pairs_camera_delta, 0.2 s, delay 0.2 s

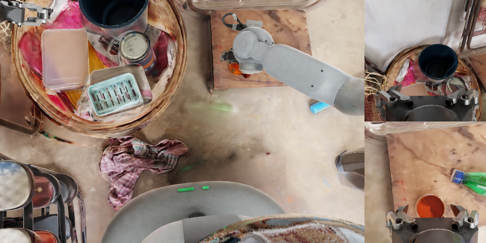R 183 -192 1203, 4 -5 100, 99 11 -4, 86. L -309 -232 760, 12 -35 93, 97 23 -4, 97. Camera 1230, 0 -25 -97

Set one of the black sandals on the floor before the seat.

R: position x=-24 y=+3 z=-82 rotation rx=+0.8 ry=-0.6 rz=-0.4 grip=+10
